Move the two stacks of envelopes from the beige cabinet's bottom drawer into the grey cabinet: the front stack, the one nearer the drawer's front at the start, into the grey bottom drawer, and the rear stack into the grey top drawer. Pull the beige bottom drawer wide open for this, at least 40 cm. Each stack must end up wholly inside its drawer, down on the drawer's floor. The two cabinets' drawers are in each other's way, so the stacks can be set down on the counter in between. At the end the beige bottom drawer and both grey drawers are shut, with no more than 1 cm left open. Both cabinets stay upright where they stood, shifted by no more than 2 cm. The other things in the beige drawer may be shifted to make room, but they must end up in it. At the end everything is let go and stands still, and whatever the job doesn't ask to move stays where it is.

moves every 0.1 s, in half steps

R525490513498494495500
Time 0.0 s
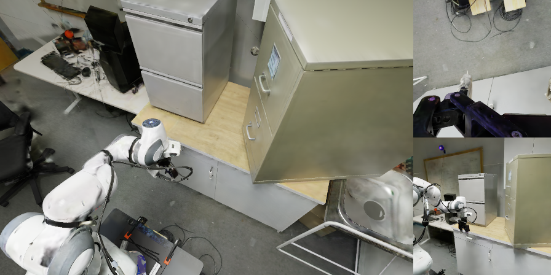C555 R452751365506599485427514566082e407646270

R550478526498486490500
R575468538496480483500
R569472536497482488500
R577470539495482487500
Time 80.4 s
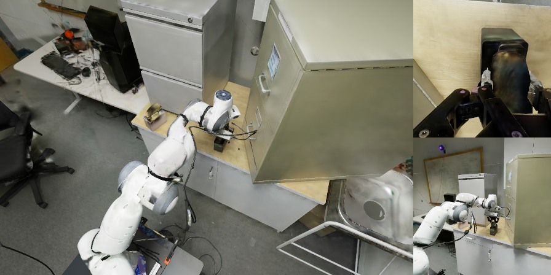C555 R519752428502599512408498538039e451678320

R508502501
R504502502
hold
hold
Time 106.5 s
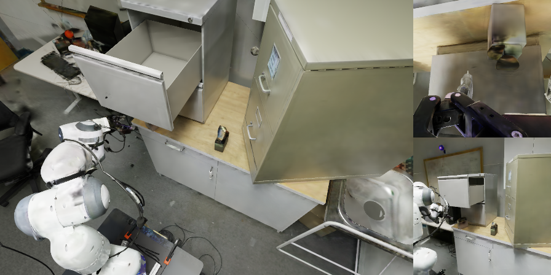C555 R397733436554554564424499565082e405650294

hold
R506498502
R504498502
R504498502
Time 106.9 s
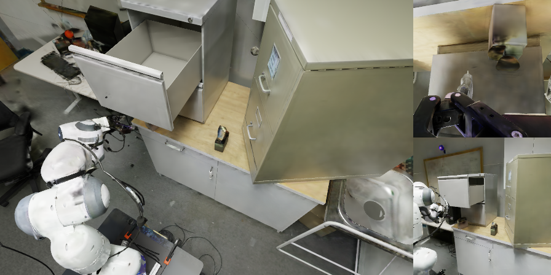C555 R397733436555554564424500565082e405650295

hold
hold
hold
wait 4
R508518521507496494500
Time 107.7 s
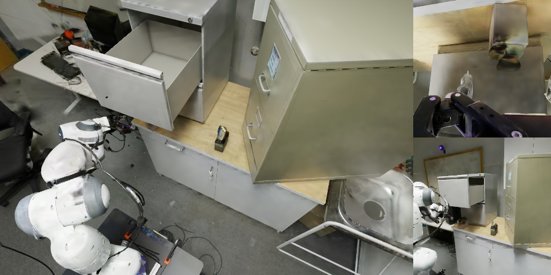C555 R397733436555554564424500565082e405650296

R517538542515494489500
R521548557519492486500
R523554573523496486500
R520550585523498486500
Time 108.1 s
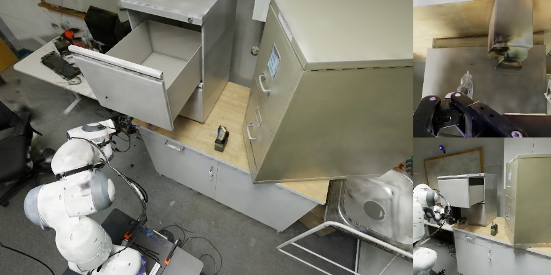C555 R402739442557546568422502563082e407653302

R512538583524498489500
R514532589518498493500
R519526588514498497500
R519518578512498498500
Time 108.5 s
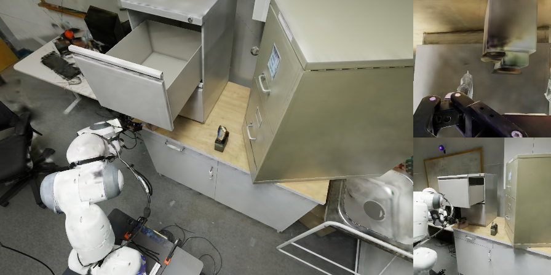C555 R406745453559540570423503563082e408658313

R522512570509498499500
R520510561509496499500
R517508553508496501500
R513508547506494501500
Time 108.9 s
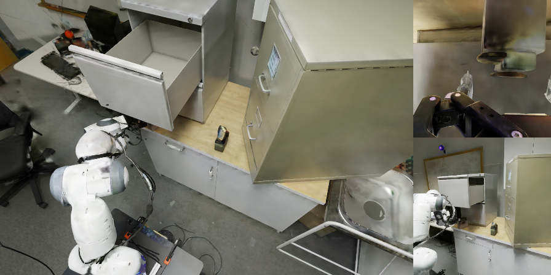C555 R411746460560538570424502565082e410662319

R506506537506494502500
R503508534506494502500
R501508529504492502500
R501510529504492502500
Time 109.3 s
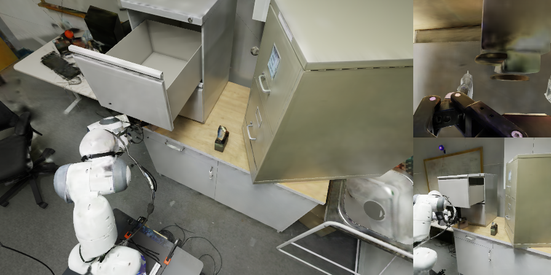C555 R413747463561537570424501565082e410664321

R502512527504492502500
R502512527504492502500
R500510526504492502500
R497508523504492502500
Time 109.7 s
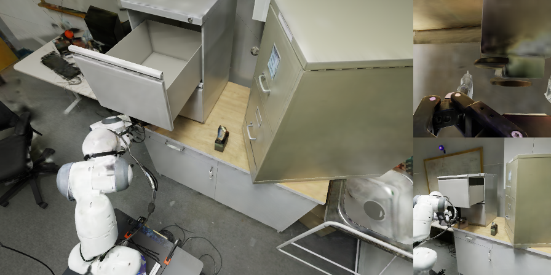C555 R415749465561537570424501566082e411665323

R494504519504492502500
R492502514504490502500
R490502513504490502500
R491502511504490502500
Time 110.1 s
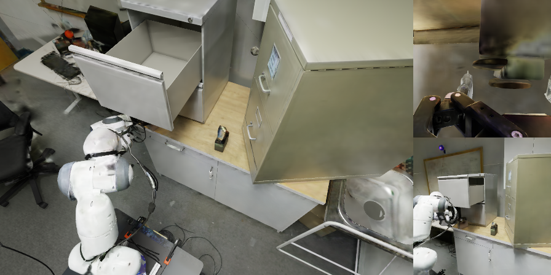C555 R415749466561537570424501565082e411666324

R492502509504492502500
R494502508504494502500
R496502505
R497502503
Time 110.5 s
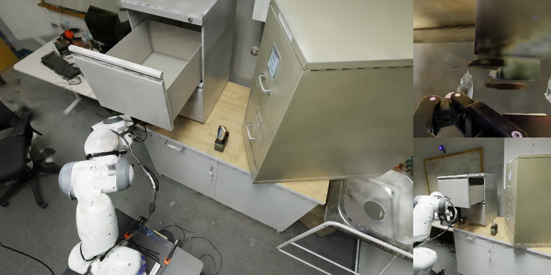C555 R414749467558536573422501562082e412666324

hold
hold
hold
hold
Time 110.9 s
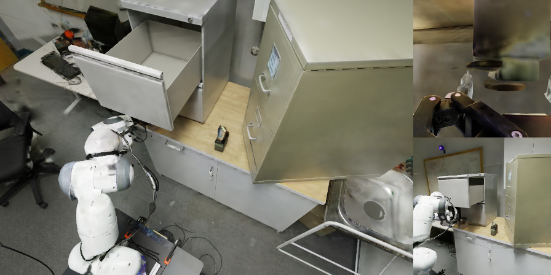C555 R414749467558536573422500562082e412666324

R501498498500500500460
R501498498500500500460
R501498498500500500460
R500498500500500500460
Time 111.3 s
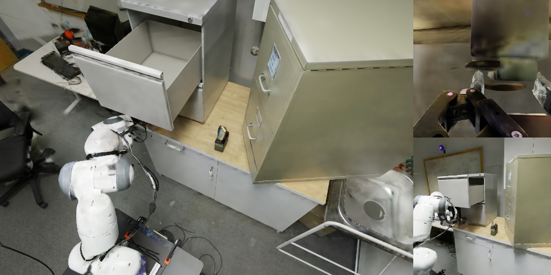C555 R414749467558536573422500562054e412666324

R501498498500500500460
R501500498500502500460
R501500498498502499460
R501500498498502499460
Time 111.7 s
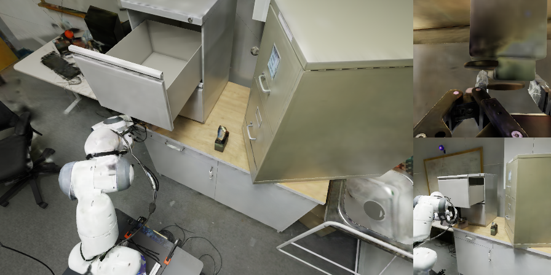C555 R414749467558536573422500562049e412666324

R501500498498502499460
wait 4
R500492496
R497486492
R488480482
R478472471
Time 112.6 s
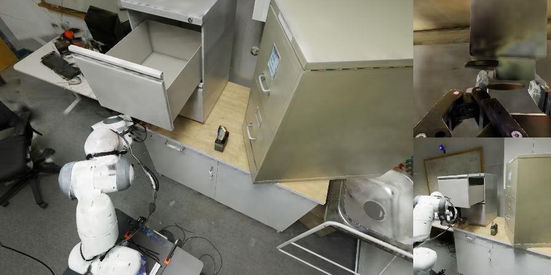C555 R413749467558537572422499563049e411666323

R459466448
R446462427
R454462430
R494456423502500494490
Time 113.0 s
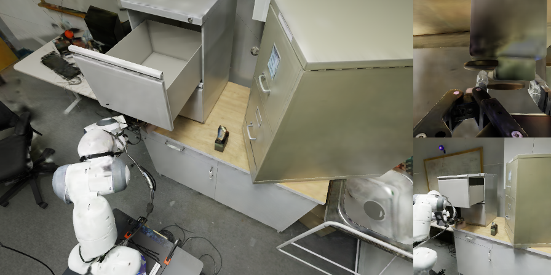C555 R406748461557539572422500562049e410663320

R536454422501500494490
R567452415
R564456425
R565458423501498498490
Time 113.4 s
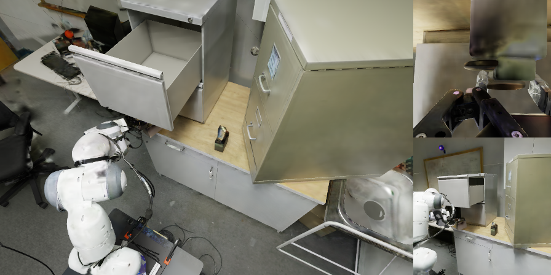C555 R413745453559539571422503563049e410658312

R563458423499498497490
R569458419
R556460430500496496490
R560458430501496494490
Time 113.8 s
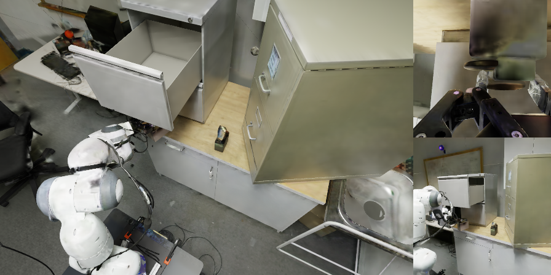C555 R422743444560540569423504564049e411653304

R563458429499496493490
R568456427498496490490
R557458437498496490490
R560456436498496490490
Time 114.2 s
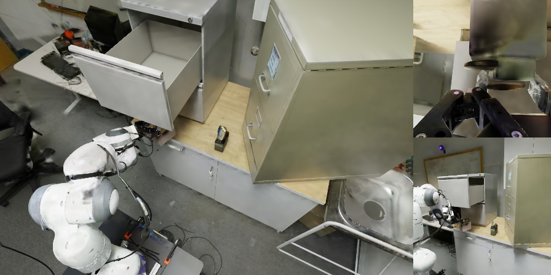C555 R432741436561541568424507565049e411650296

R562458435496494490490
R571458430496494490490
R560460441498494490490
R563458440496496490490
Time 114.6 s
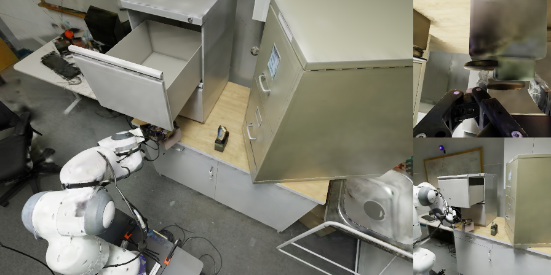C555 R441738428563542566425510565049e411648289

R563458438497496488490
R570458432495496487490
R557462442496496490490
R561462439496496490490
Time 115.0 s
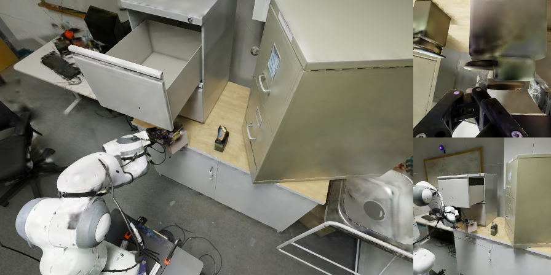C555 R451736421565542564426515566049e411647283

R563460440494496489490
R571460435495498487490
R558462445497498488490
R561460443494496489490
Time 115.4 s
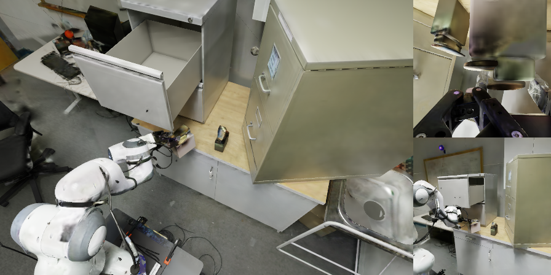C555 R461734414567542561428519566049e410646278

R562458442494496489490
R572456437492496488490
R560458447494496489490
R560456447494496489490
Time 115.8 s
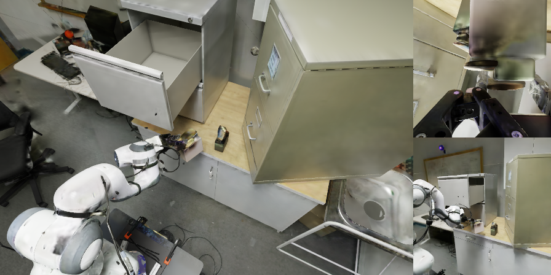C555 R471731407569542558429524566049e410646273

R561452448494496489490
R569448445492498488490
R559452453494498489490
R558448455493496491490
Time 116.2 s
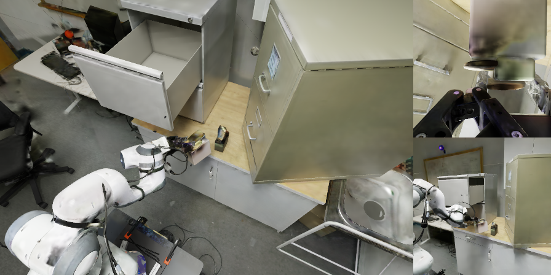C555 R481727401572542556431529567049e409646269

R559442458493496491490
R567434459493496491490
R557438468495496491490
R571418472492496494490
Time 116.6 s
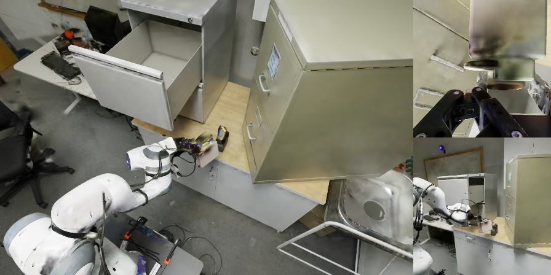C555 R491721396573542554432533566049e409646266

R584400477489496495490
R594372488486496496490
R596354500486494496490
R581342519488492497490
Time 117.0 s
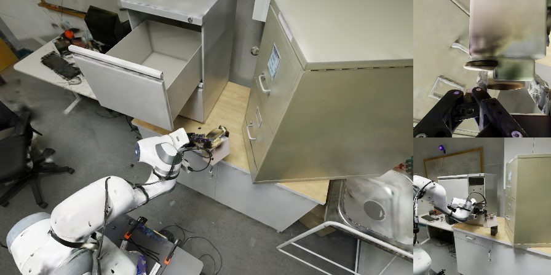C555 R505706394573547550432537564049e410646265

R568340535489490500490
R554340551491488501490
R544344565490488502490
R536344570490488502490
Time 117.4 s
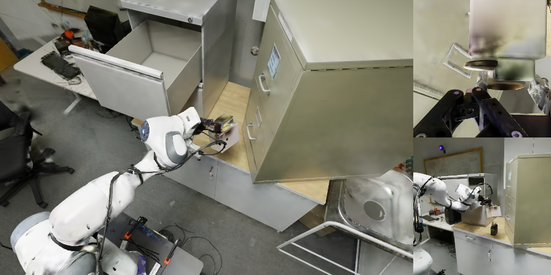C555 R513683398569551551429537559049e412646266

R528344571490486502490
R520386556494488499490
R517428538494492498490
R513466521495496496490
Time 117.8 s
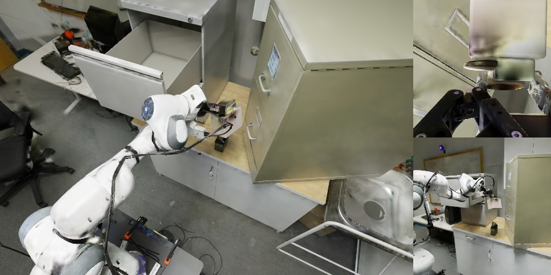C555 R514668405566553553425538555049e415646270

R512484512
R508486508
R507482505
R503482503
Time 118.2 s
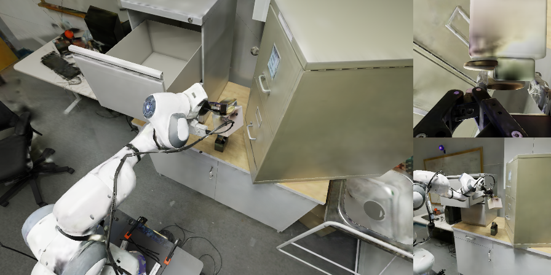C555 R515668406566553553425539554049e416646271

R501486503
R502494501
hold
hold
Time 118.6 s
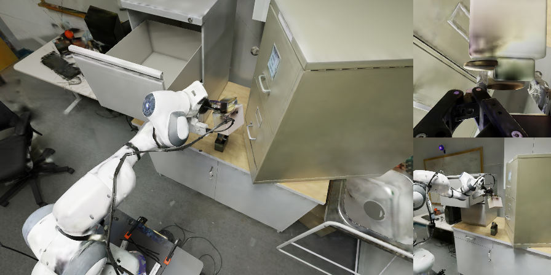C555 R516666406566553553426540554049e416646271

hold
hold
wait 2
R487454510501494503490
R476408520500488504490
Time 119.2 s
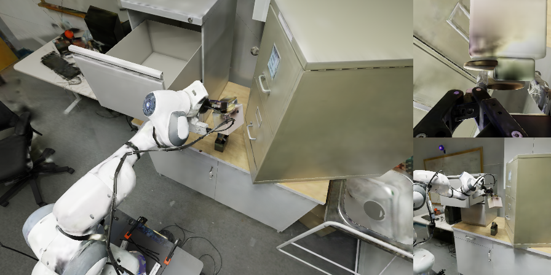C555 R515664407565554554424539553049e416646272

R468370530500482504490
R462350534498478504490
R462348538498474504490
R463352541500472504490
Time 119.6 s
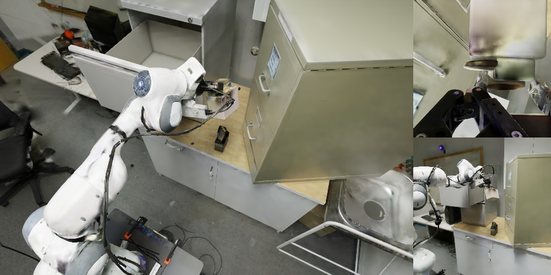C555 R508643411556556562417536543049e417646273

R463356547503470503490
R460358553504468502490
R456360557506464501490
R451362559510460502490
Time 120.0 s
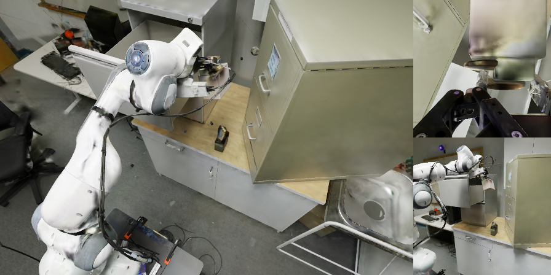C555 R498622416540555573409532527049e419647280

R449374559513458501490
R447386558515456500490
R449406554518456499490
R453424549520458500490
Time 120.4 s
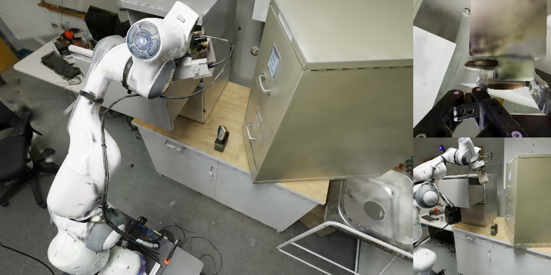C555 R485605423518549585404528504049e422649289

R460444544522460500490
R463458536522460500490
R462472532523460501490
R460480528523458503490
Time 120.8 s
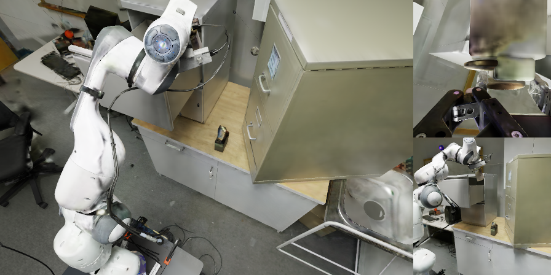C555 R475599429496539592406529483049e424651294

R455490524522458505490
R454496522521456507490
R450506520517456505490
R450514520515456506490
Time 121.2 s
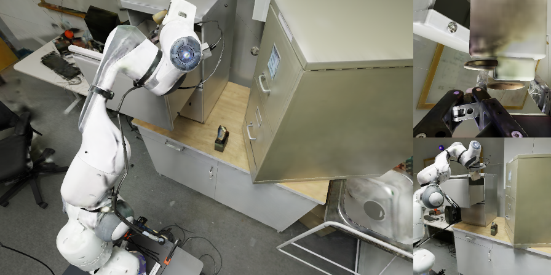C555 R463598433471529591413531462049e426652296

R446530518510456507490
R447542517506454507490
R471534512501468507490
R480546507496474505490
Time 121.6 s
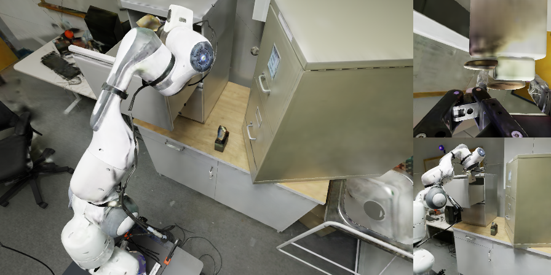C555 R452604435449526582424532443049e428653299

R481556503490476504490
R476562501488476503490
R481572498483478504490
R486580496480480502490
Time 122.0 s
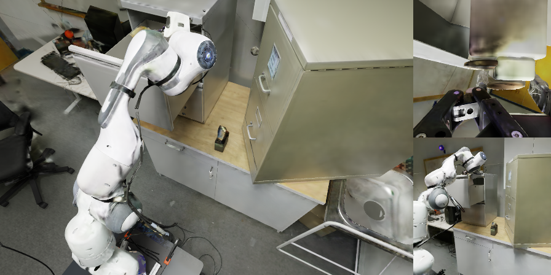C555 R445613435438532572434529431049e430655302

R490588493475482502490
R500568496480490502490
R504572495478492500490
R504582491474494495490
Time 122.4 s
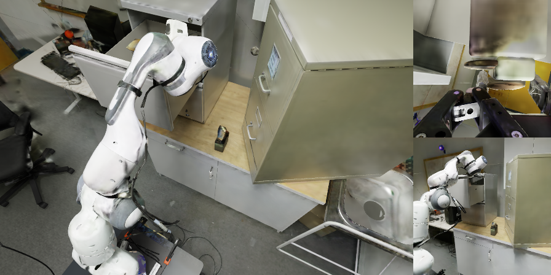C555 R440624434431538562442523422049e431656304

R501594487471492492490
R507576490475496493490
R507576490475496493490
R509574489475498492490
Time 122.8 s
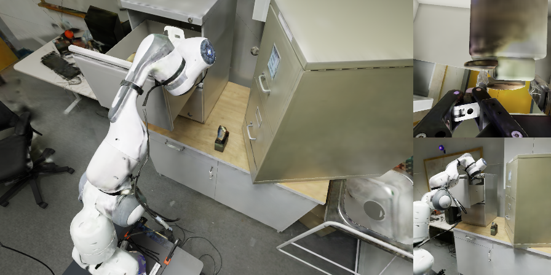C555 R437635432429547553449517416049e431657306

R509574489475498492490
R511568489476500490490
R512558492478502491490
R514550493480504491490
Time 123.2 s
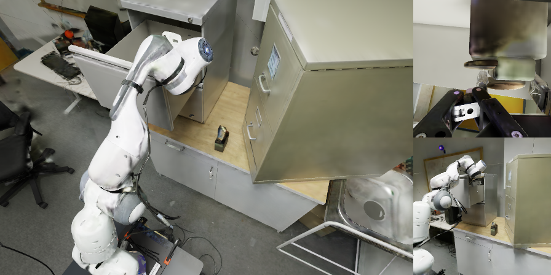C555 R436643431430555545454512412049e431658307

R515538496483504493490
R519532497485506494490
R521530496486506492490
R521530496486508492490
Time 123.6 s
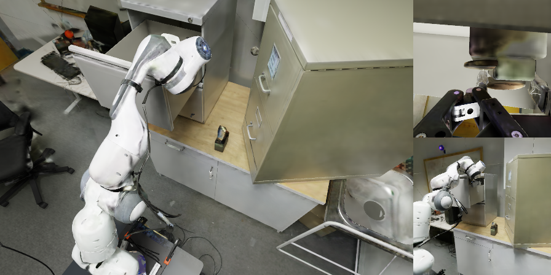C555 R435647430431559542456511411049e431659308

R519530495486508492490
R519530495486508492490
R519526495487508495490
R520520498489508495490
